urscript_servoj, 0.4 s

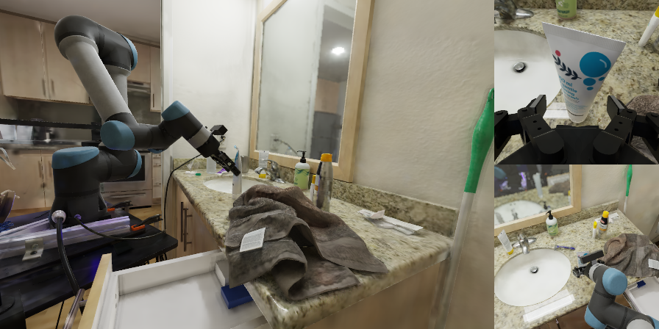R joints -255 -92 143 -176 -56 -39, 348 371 108, 32 66 -68, 90 -44 0, 75. Camera 831 -197 234, -59 80 -13, 80 60 5
servoj([-4.4587, -1.5999, 2.5011, -3.0750, -0.9807, -0.6761])
rq_move(31)

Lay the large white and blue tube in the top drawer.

servoj([-4.4114, -1.4717, 2.4704, -3.1988, -1.0095, -0.6299])
